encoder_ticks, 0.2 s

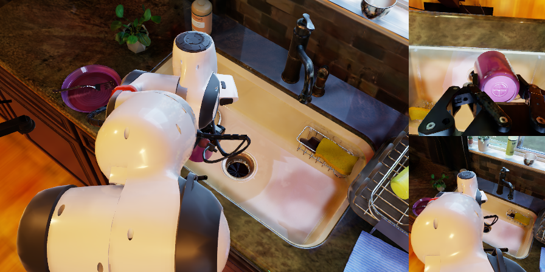R joints 21 -20 15 -153 5 134 26, 325 233 159, 1 0 -100, -7 100 0, 62. Camera -97 -155 1084, 40 35 -85, 66 -75 0
2289,1821,2220,307,2109,3578,2344,62

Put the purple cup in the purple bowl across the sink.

2297,1903,2272,391,2098,3568,2434,22
